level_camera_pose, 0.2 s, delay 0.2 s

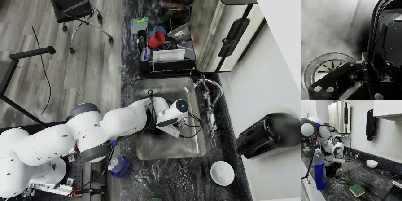R 88 1189 430, -18 98 9, -89 -20 41, 15. Camera 1085, -1 89 45, 100 1 0
R522797358482598509411480541015

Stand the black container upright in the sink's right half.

R522788355483598508411481541000
